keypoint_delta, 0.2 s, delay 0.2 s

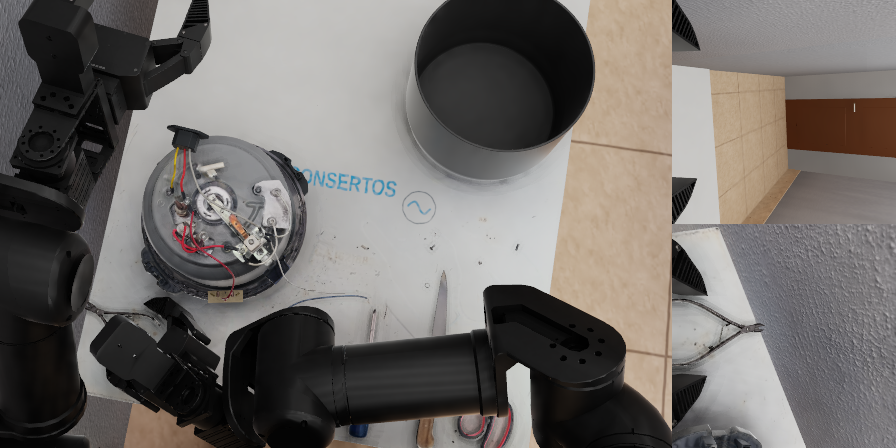R -244 1008 79, -56 72 40, 58 0 81, 65. L -173 733 405, 28 26 92, 96 0 -29, 94. Camera 1023, 0 98 21, 100 0 0

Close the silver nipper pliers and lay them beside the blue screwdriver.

R499499498514500519488500482
